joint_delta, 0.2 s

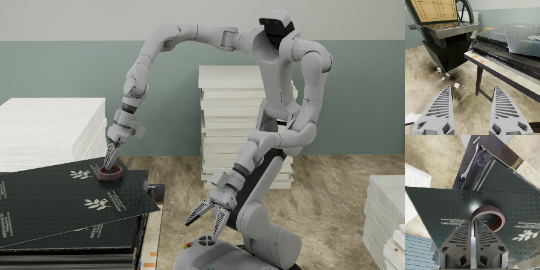R joints 34 -33 -134 -72 -24 22 40, 559 -271 135, 41 -12 -90, 27 96 -1, 9. L joints 67 -1 0 -102 0 54 0, 522 223 37, 78 -1 -63, -1 -100 1, 119. Base. Camera 1475 1183 880, -67 -66 -34, -71 71 0

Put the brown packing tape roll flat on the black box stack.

R497503502505500502500491 B500500500
